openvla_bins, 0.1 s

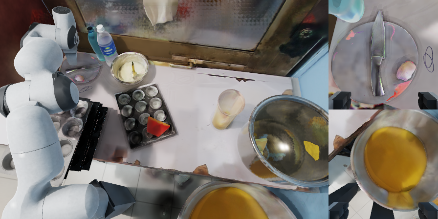R 205 428 518, 1 43 90, 63 70 -34, 78. L -506 -297 1047, -22 47 85, 24 87 -42, 77. Camera 966, 0 -42 -91

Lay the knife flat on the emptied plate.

128 128 128 128 128 128 255 128 128 128 128 128 128 253
